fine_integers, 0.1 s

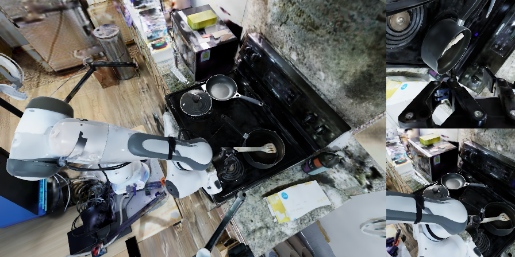R 458 -230 273, 87 10 -48, 36 54 76, 48. Camera 178 -382 1045, 21 41 -89, 90 -45 0
45780,-23013,27267,9681,19204,7028,4834

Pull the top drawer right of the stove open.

41944,-25170,26132,10228,18099,6754,4829
